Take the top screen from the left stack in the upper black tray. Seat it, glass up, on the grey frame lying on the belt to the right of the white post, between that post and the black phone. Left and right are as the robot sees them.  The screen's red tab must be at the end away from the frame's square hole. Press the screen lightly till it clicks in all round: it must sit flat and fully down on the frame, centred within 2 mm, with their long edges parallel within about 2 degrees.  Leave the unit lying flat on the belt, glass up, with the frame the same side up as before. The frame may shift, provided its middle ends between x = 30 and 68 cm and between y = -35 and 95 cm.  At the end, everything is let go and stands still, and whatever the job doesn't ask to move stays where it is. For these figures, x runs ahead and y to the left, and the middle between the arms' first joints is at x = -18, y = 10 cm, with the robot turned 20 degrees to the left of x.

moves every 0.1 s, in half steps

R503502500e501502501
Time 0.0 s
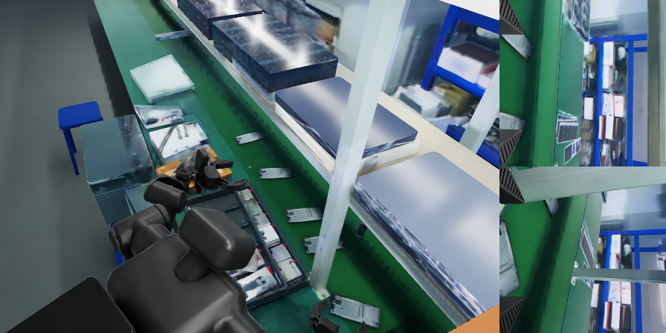C542 R574756374556526579581501442108e481730258 L495726495583526549551500414108e412754404

R516506501501508501500e506510508
R533512501504516504500e512520517
R543518505506520506500e517530525
R551526505507524507500e523536534
R557530507507530510500e528542540
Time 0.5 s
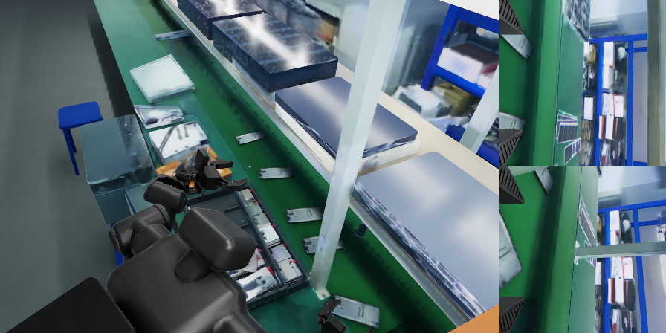C542 R584761374568526568569507428108e485736263 L495726495583526549551500414108e412754404

R561536509506534511500e533546549
R560538516506534511500e539546557
R557544516503534514500e545546563
R551546519502534516500e549542567
R546542522500534514500e551540571
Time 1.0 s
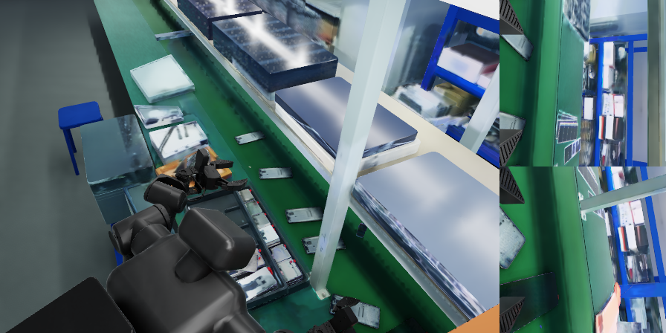C542 R599773375584535542540515409108e495747278 L495726495583526549551500414108e412754404

R537540528497534514500e554534574
R530536529495532514500e557528577
R523528531492528514500e555522575
R516520527490526513500e552516573
R512510525490524510500e551510568
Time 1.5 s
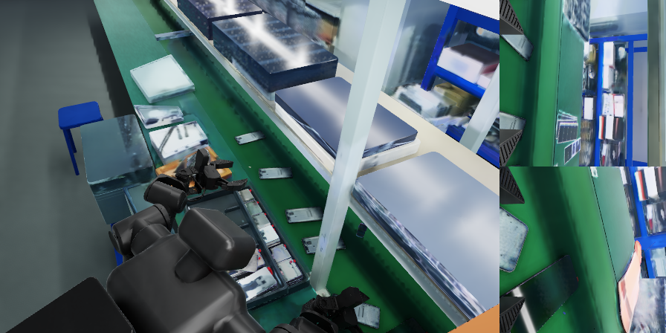C542 R605782378586548513509510401108e508753295 L495726495583526549551500414108e412754404

R508506524490522510500e548504563
R505500521489518509500e544500559
R503494517489516506500e536498549
R502492513492512503500e529496539
R500492511494508503500e522496529
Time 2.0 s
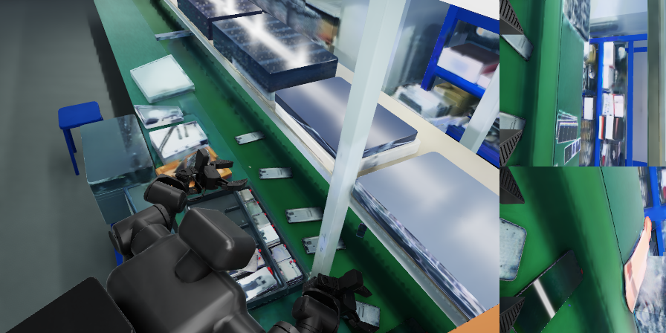C542 R606782381584554495493501400108e517753307 L495726495583526549551500414108e412754404

R500496508496506501500e513498518
R500496506e506498508
hold
hold
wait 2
R499506501501500501488
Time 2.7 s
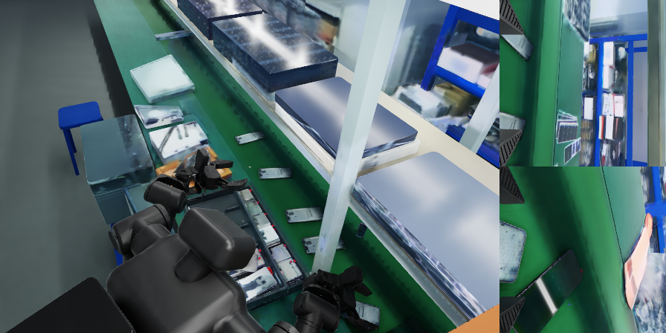C542 R606782382584554493491500400107e519753309 L495726495583526549551500414108e412754404

R497510500501500501488
R497516500500498500490
R496518499500498500495e515498487
R497514497e521496487
R503510497
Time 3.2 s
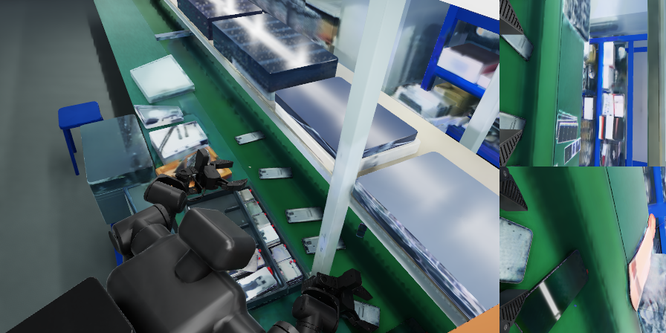C542 R605785382583555494492500400095e521752308 L495726495583526549551500414108e412754404

R500512500
R500514500
R500514500
R500514500e514498497
R499514499e515498495
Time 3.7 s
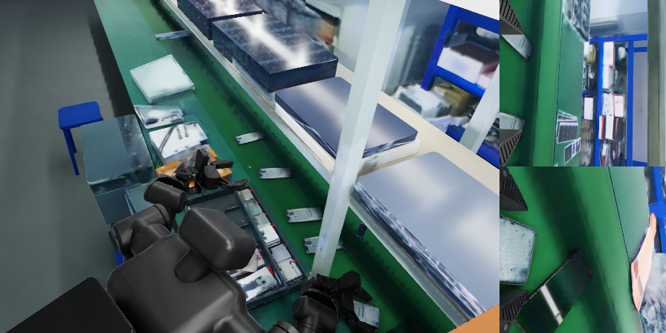C542 R606787382584554494492501400096e522752307 L495726495583526549551500414108e412754404

R500500500
R500500500500500500500
hold
hold
hold
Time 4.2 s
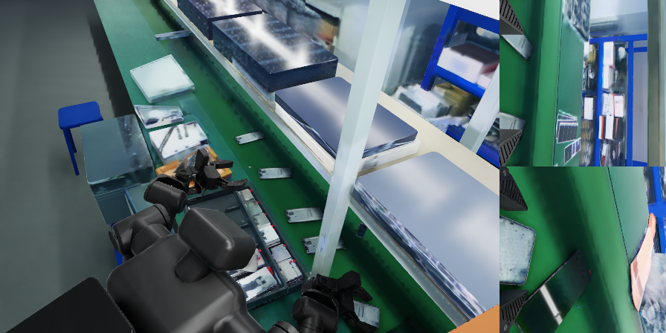C542 R606787382584554494492501400096e523752307 L495726495583526549551500414108e412754404

hold
R500498500
R500494500
R500494500500500500470
R501498499500500500470
R501500499500500500476
R499502499500500500486
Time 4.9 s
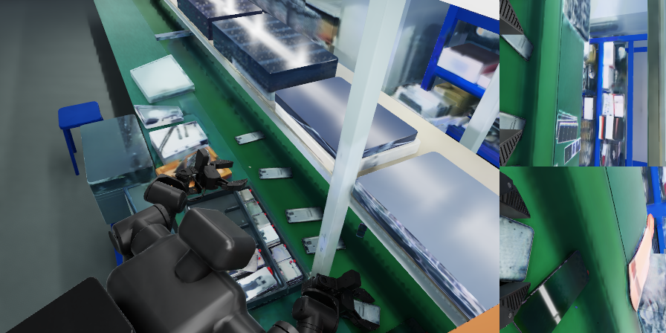C542 R606786382584554494492501400081e523752307 L495726495583526549551500414108e412754404

R499502499500500500486
R499502499499500501486
hold
hold
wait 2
R504500504500498500490e500500500
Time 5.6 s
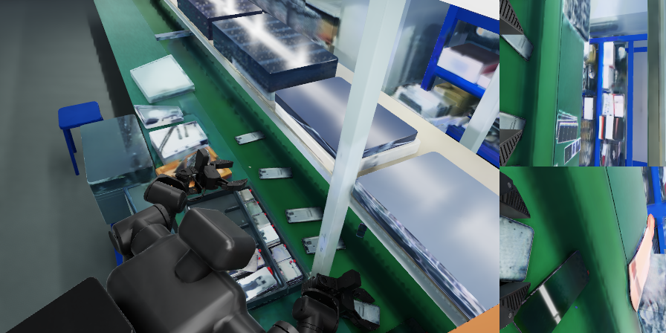C542 R606786382584554494492501400081e523752307 L495726495583526549551500414108e412754404

R514496514501492499490e497500500
R529490528501482496490e497500500
R537484536501476493490e494502500
R540480539501472493490e493502502
R539484537501470496490e493502502
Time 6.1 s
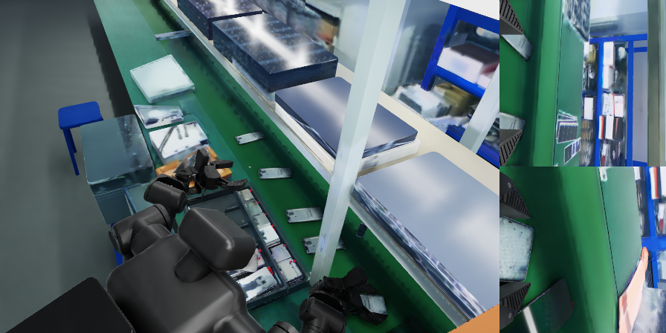C542 R613784391585551513514501401081e522752307 L495726495583526549551500414108e412754404

R536490532500470500490e494502503
R530496523499472501490e494502503
R524500515499476501490e494502503
R517504508499480504490e494500503
R511504503499486504490e496500501
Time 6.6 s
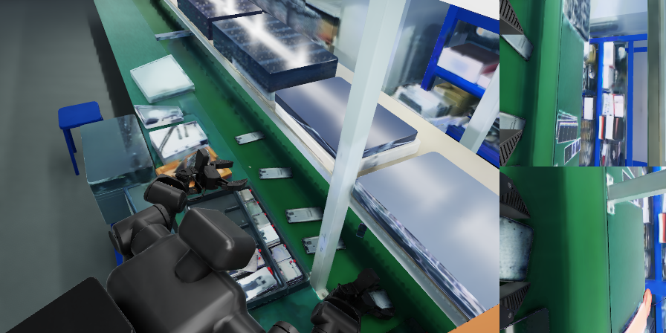C542 R618786397578554532538501407081e520752307 L495726495583526549551500414108e412754404

R508500500500494503490e499500501
Re499500501
hold
hold
hold
hold
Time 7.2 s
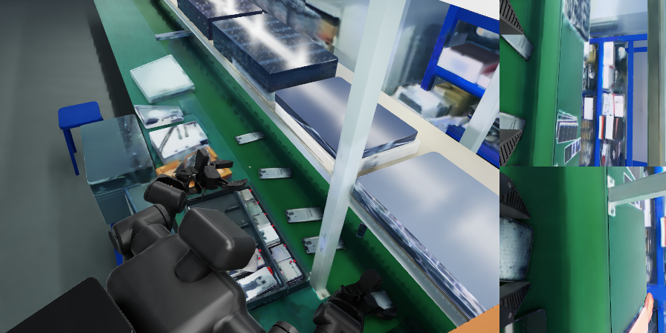C542 R619786397577554534539501408080e520752307 L495726495583526549551500414108e412754404

R500498500500500500528
R500498500500500500528
R501498501501500499523
R501496501501500499510
hold
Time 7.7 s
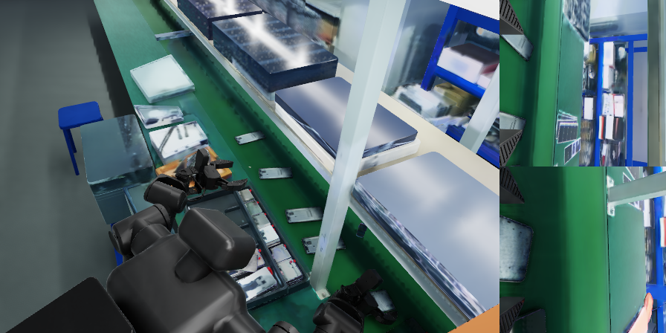C542 R619786397577554534539501408108e520752307 L495726495583526549551500414108e412754404

hold
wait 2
R500464503
R497430506
R503440506e525496500
R504476504e521496493
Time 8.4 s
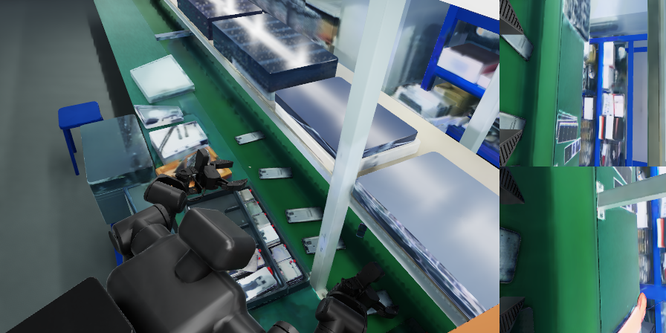C542 R618777398577554534539502408108e522752308 L495726495583526549551500414108e412754404

R504498499
hold
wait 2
R500500503e503500500
R496496513507498504500e503500500
R489490526517498508500e500500500
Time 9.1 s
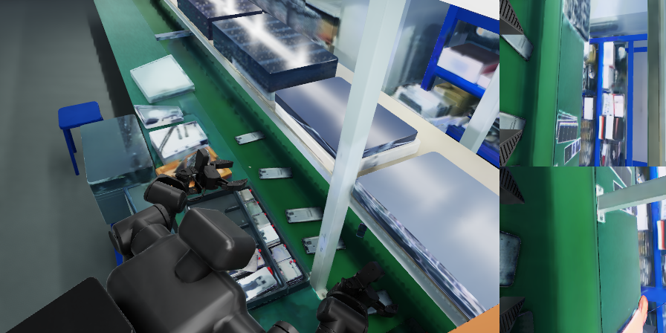C542 R618777400575555537540506409108e524752307 L495726495583526549551500414108e412754404

R487482534526500511500e500500500
R481478543533500515500e500500500
R481474546537502519500e501500501
R480470544540502525500e501500501
R481464543543504527500e501500501
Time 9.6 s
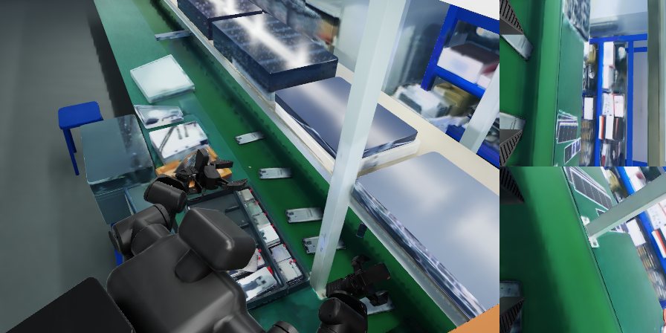C542 R612770412566552555535543417108e524752307 L495726495583526549551500414108e412754404

R488458538547508529500e500500503
R489458534549510533500e500500503
R491462527546510536500e500500503
R495464520545512537500e500500503
R500470514543512539500e500500503
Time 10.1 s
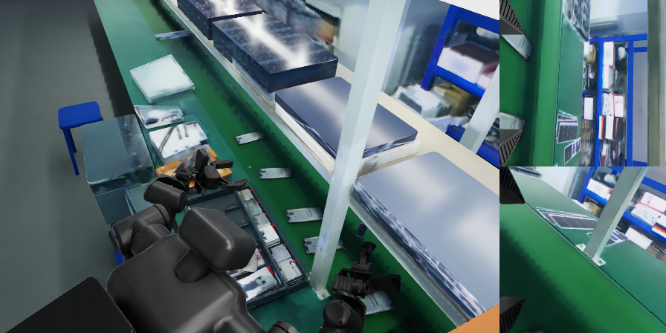C542 R609759420555544570507582443108e524752308 L495726495583526549551500414108e412754404

R503478508539512540500e501500504
R506482506536512540500e503500503
R506488503530512538500e501500504
R506494500526512533500e500500503
R503496500523510531500e500500503
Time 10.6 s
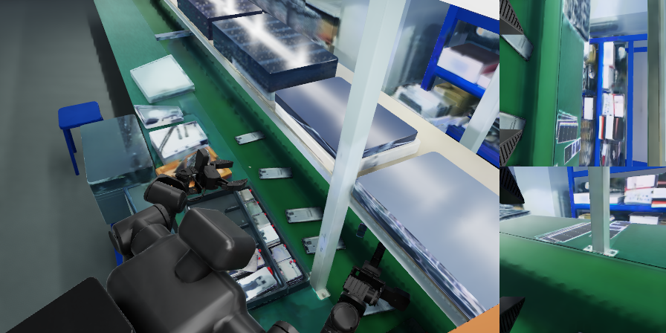C542 R609756421548540578471591470108e524751308 L495726495583526549551500414108e412754404

R500500500517506525500e501500501
R501502499512506520500e501500501
R501502499506504511500e500500503
Re499500501
hold
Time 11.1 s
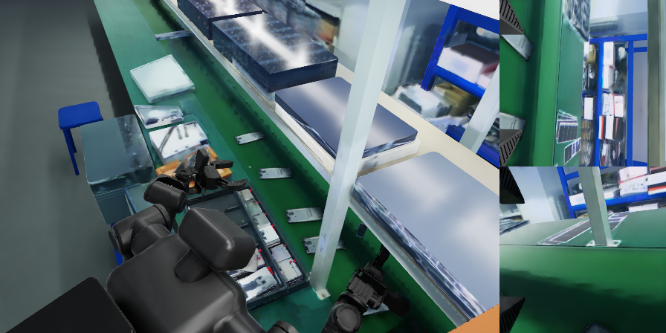C542 R609756421546540579460589478108e525751308 L495726495583526549551500414108e411754403

hold
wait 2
L495512473499508504477
L492524448497516509477
L489530437499518510480
L487530435499518510490
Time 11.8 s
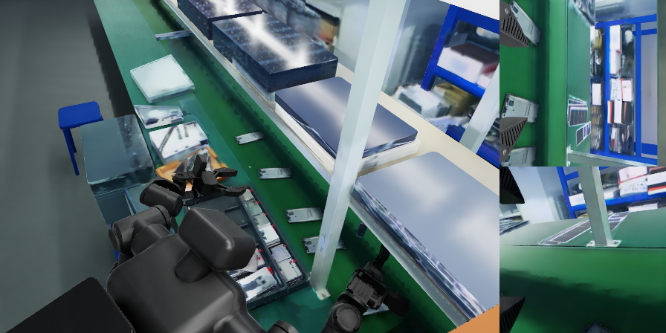C542 R609756421546540579460589478108e524751308 L494730485587531539541501409085e405753400

L487532432497518511500e436482474
L492522456499512507500e447482485
L489524459500510508500
L488530444499516510500
L487532432499518510500
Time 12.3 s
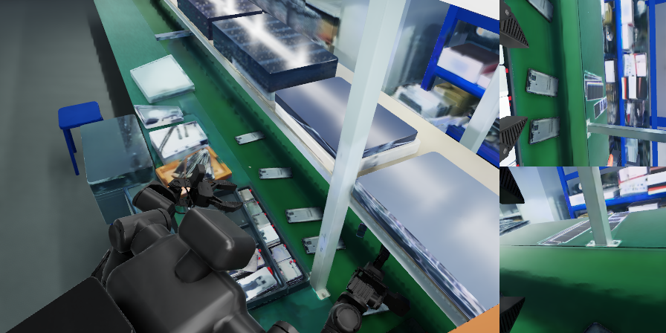C542 R609756421546540579460589478108e524751308 L492737471589538526527503404084e392749394

L491524458499512507500
L492524456499512507500e460478484
L490530444497516509500e450472480
L486538437497516511500
L491526458499512507500
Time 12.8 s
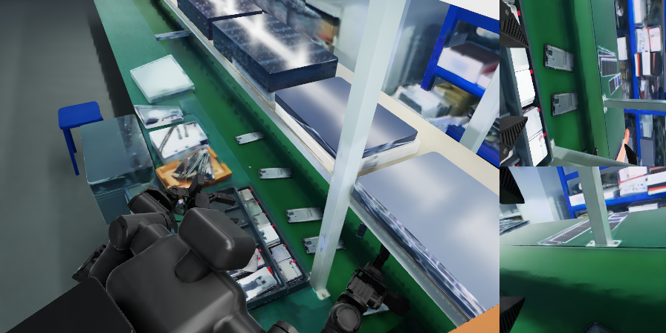C542 R609756421546540579460589478108e524751308 L489744458588545515515503401084e382743389

L492526456499512507500
L492534445499514507500
L490540435497516509500
L492528453497512506500e466470489
L493528455499512507500e465468494
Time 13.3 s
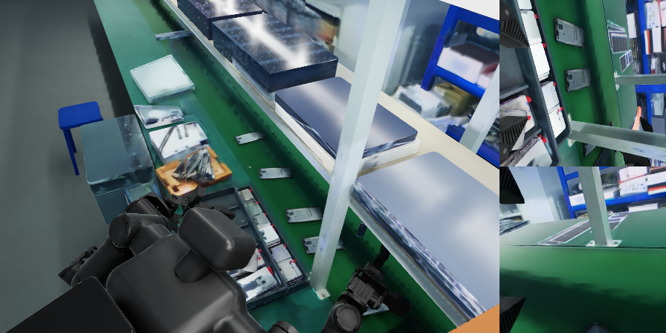C542 R609756421546540579460589478108e524751308 L487751445587550504503502400084e375738384

L490540446499514510500
L490542441497514509500
L493530455497510506500
L494526463499508504500
L494524466499508504500
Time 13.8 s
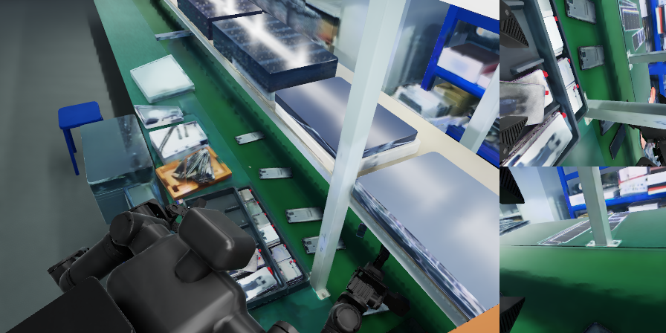C542 R609756421546540579460589478108e524751308 L486759434584554496494502400084e370732381

L494526469497508506500
L495522476499506504500
L497518480499506501500
L497514483
L497512486499502501500
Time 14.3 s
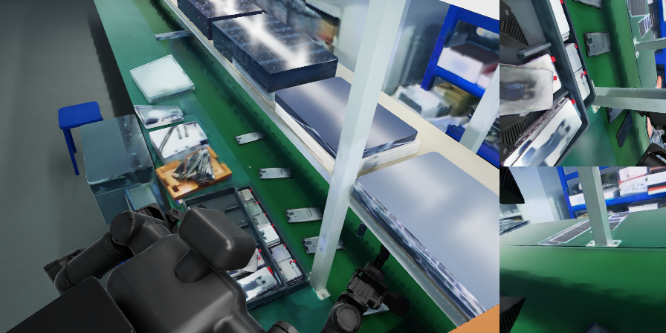C542 R609756421546540579460589478108e524751308 L485763429582556491489501401084e368729380

L496512487500502503500e490490504
L497512489500502503500e490490507
L497510486499504501500
L498506490
L500504494
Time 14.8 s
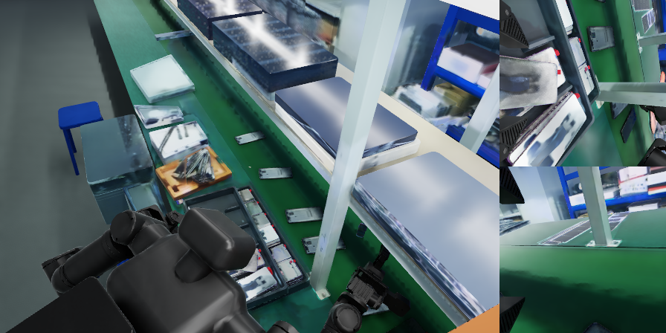C542 R609756421546540579460589478108e524751308 L484765427582557490487500401084e366728380

hold
hold
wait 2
L500508500
L501514501
L501516501
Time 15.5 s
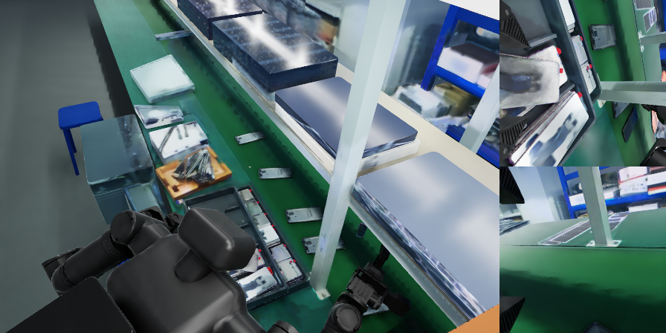C542 R609756421546540579460589478108e524751308 L484767426581557489487500401084e366728380

L501514501
L504514501499500501500
L504514501
L503514503
L501514501
